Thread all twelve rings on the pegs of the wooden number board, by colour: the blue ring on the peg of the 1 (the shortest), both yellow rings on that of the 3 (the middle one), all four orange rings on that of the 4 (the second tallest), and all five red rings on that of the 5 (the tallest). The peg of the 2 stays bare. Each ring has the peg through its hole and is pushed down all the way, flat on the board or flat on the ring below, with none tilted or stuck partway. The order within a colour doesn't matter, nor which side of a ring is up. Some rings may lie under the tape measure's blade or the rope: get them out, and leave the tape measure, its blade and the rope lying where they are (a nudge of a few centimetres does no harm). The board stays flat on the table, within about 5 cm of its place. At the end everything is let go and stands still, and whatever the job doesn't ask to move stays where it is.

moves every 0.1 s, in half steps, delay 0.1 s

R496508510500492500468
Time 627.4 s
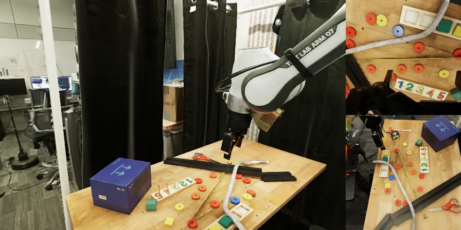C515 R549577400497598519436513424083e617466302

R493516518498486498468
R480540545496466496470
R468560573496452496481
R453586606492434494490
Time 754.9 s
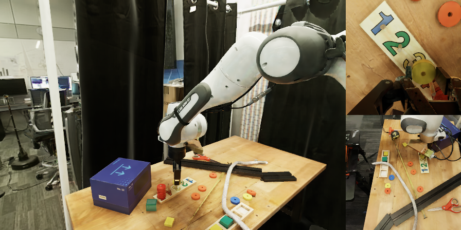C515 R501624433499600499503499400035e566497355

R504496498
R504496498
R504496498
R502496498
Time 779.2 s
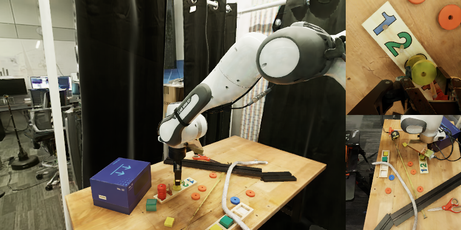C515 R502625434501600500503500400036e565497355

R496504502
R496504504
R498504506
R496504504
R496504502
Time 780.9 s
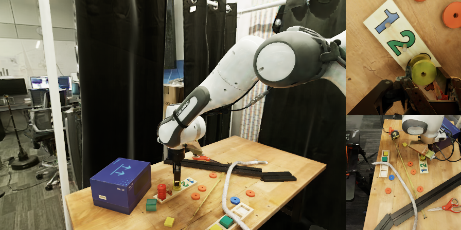C515 R501626435501600500503500400036e565499356

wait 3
R496506502
R492514508
R492522510
R492528510
R494524506
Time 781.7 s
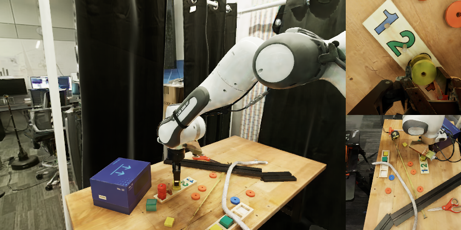C515 R501627435501600500503500400036e564500356

R496518502
R494510502500500502517
R494506502500500502517
R494504502500500502516
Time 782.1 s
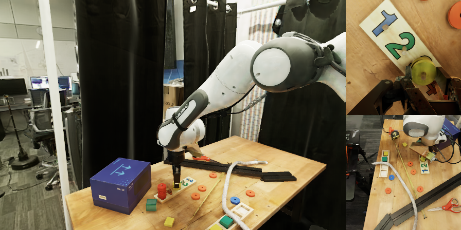C515 R501629436501600500503500400040e564501357

R494504502500500502508
R496504502
R496504500
R496504500
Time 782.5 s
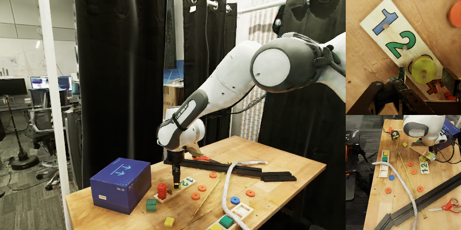C515 R501630436501600500503499400052e564502357

hold
hold
hold
hold
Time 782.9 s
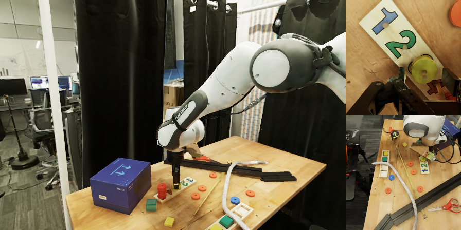C515 R501630436501600500503500400052e564502358

R500498500
R500496500
R502480498
R502464496
R513438489
R523414477
R565428451498504500500
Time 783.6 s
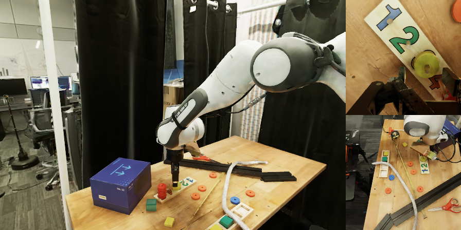C515 R499626437499600501503501400052e565499356

R608452423496506498500
R631494410496512496500
R635526409498516498500
R604536425498516498500
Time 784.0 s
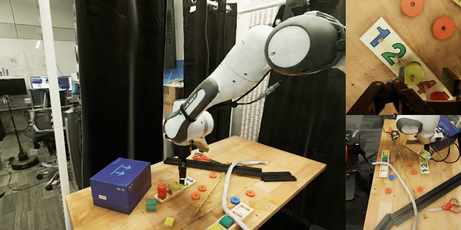C515 R511623430499600500499500400052e570492353

R573538442500514498500
R542522460500510498500
R525508473500508500500
R515496483
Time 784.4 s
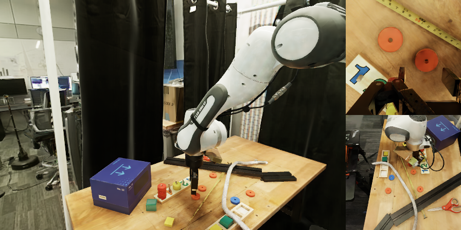C515 R519630425500600499494499400052e572490352

R511492487
R511490487
R511490487
R511490487
R511490487
R511490489
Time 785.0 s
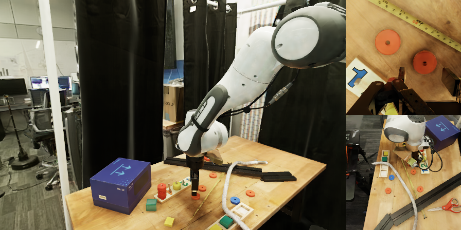C515 R519630424500600499493499400052e572490352

R508490490
R506490494
R504494496
hold
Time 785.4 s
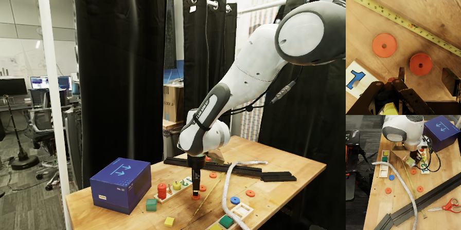C515 R521629423499600499492499400052e573488350

hold
R498504502
R498504504
R498504504
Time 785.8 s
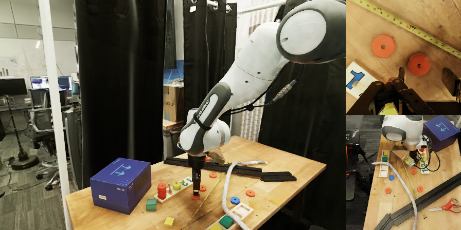C515 R521629423500600499492499400052e573488350

R498504504
R498504504
R498504504
R498504504
R498504504
R498504504
R498504504
R498504504
R498504504
R498502504
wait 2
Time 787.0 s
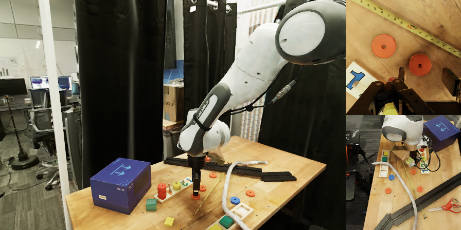C515 R521629423500600500492500400052e572488350

hold
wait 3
R502510498
R502520498
R502530500
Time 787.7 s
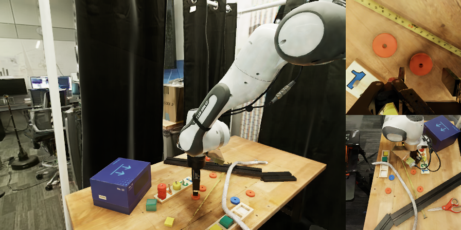C515 R521630423500600500492500400052e572489351

R500536500
R498532502
R496526502
R494514502
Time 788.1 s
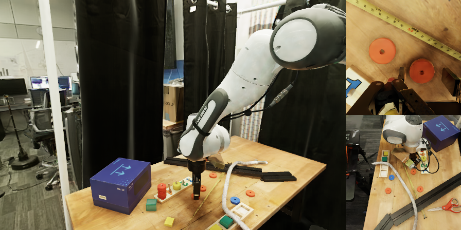C515 R521634423501600500492500400052e571491352

R494506502
R494500500
R494500500
R496500498
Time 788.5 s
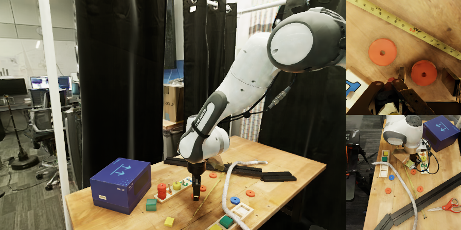C515 R521635423501600500492500400052e570492353

R496500498
R498500498500498500476
R500500498500498500476
R502500500500498500479
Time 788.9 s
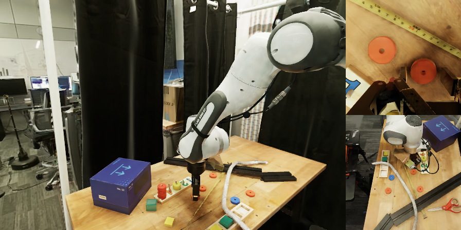C515 R520635423500600500492500400040e570492353

R502500500500498500489
R502500500500498500493
R502500500500498500493
R502500500500500500493
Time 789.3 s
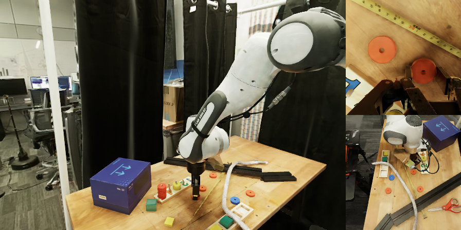C515 R520635423500600500492500400036e570492353

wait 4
R502502498
R502504498
R500504498
R500504498
R500504498
R500504498
R500504498
R500504498
R500504498
R500504498
R500504498
R500504498
R500504498
R502488498
R502474498
R502432496500498500490
R504388494500494500490
R492364496500482500490
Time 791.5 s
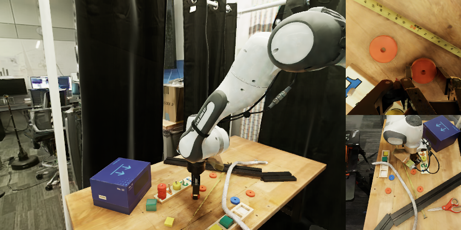C515 R520633424499600500492500400036e572490351

R484356491498470498490
R440386497498456496490
R400420505498448496490
R379464514498444494490
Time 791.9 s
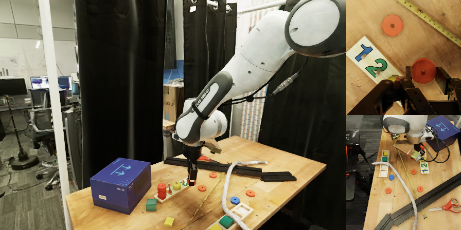C515 R514618424498600501507501400036e574485348

R379498522500444494490
R413524526500454492490
R445538527500464492490
R477532523498478492490
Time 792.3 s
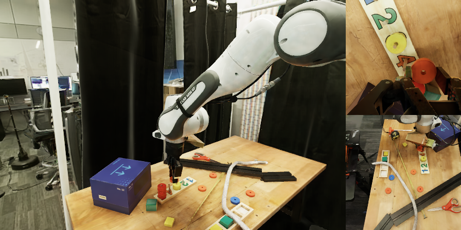C515 R497617424497600500531501405036e570490350

R493518520498488494490
R499502516500492494490
R501492514500496494490
R501488510500496494490
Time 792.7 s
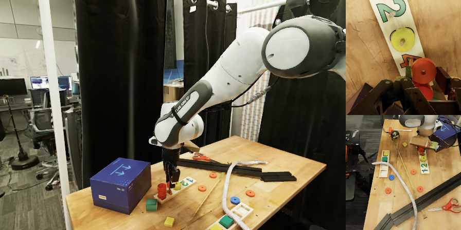C515 R495622426498600500537500407036e566495353

R502490508500496494490
R502490508500496494490
R504490508500496494490
R504490506500496494490
R504490506500496494490
R504490506500496494490
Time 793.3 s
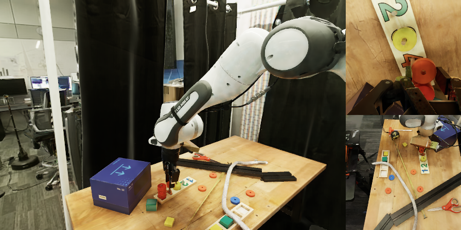C515 R495622426498600500537501407036e566495353

R502490506
R502490504
R502494504
R502496502
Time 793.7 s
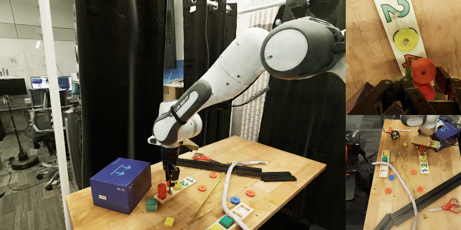C515 R495621427500600500539500408036e566496353

hold
hold
hold
R502502502
R500502504
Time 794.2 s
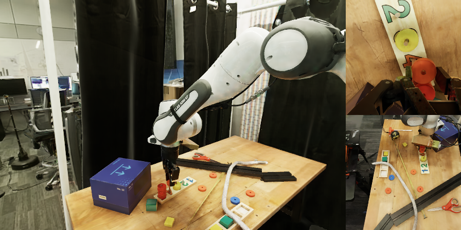C515 R495621427500600500539500408036e566496353

R496504504
R492504502
R494504504
R496504506
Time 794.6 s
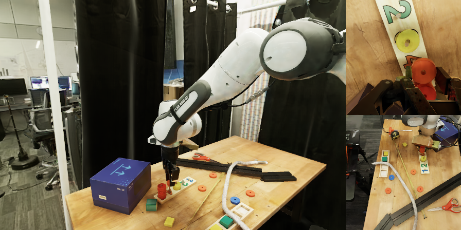C515 R495622427500600500539500408036e566496354

R496502506
R494502504
R496502504
R498502504
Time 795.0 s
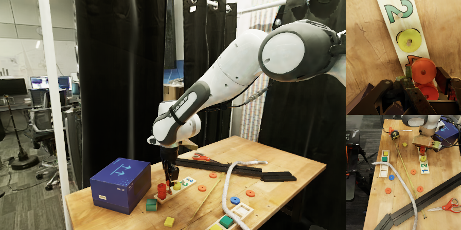C515 R494622428500600500539500408036e565497354

R496504502
R496504500
R496502502
R498502504
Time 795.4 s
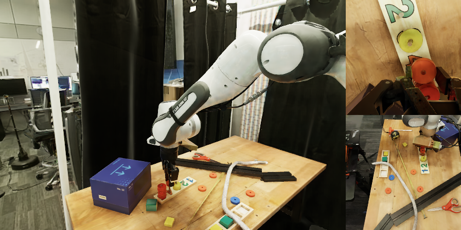C515 R494622428500600500539500408036e565497354

R496502502
R494504500
R496504502
R498504504
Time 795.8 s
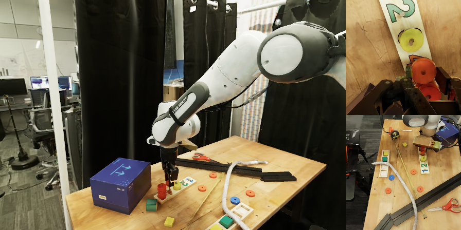C515 R494622428500600500539500408036e565497354

R498504502
R496506500
R496506502
R496506502
R496506502
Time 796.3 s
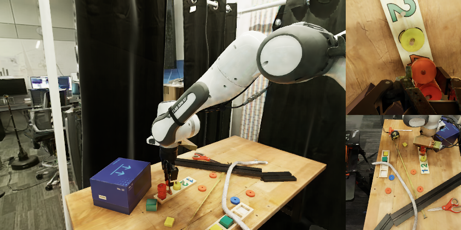C515 R494622429500600500539500408036e565498354

R498506502
R498506502
R498506500
hold
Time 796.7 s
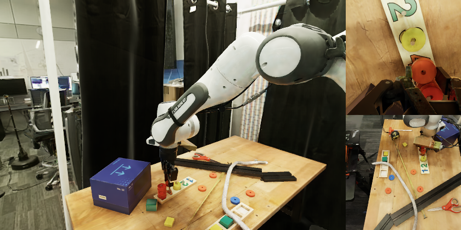C515 R493623429501600500539500408036e564498355

hold
R498496502
R498496500
hold
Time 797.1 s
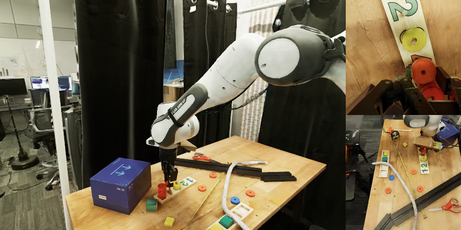C515 R493624429501600500539500408036e564499355

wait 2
R496504502
R494512506
R492522508
R492532508
R492540508
R492542508
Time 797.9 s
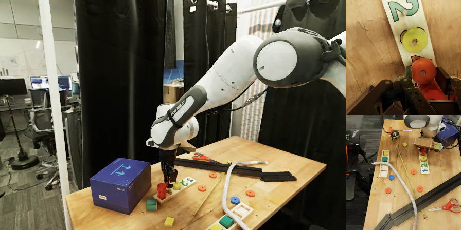C515 R493626429501600499539499408036e563501356

R492540508
R492536508
R494524508
R494514506
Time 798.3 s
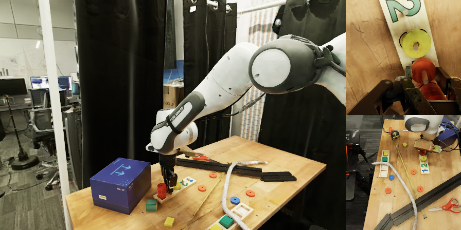C515 R493631429502600499539498408036e562503357

R494508506502502504517
R494504506502502504517
R494504506502502504516
R496504506502502504508
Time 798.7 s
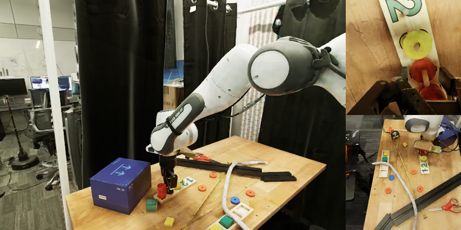C515 R493631430501600499539499408053e562504357

R496506504
R498506502
R500504500
hold
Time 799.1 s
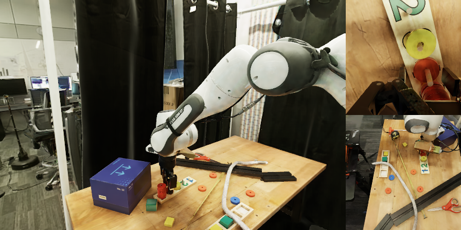C515 R492632430501600500539500408052e562504358

hold
R498498496
R498498496
R498496496
R498496496
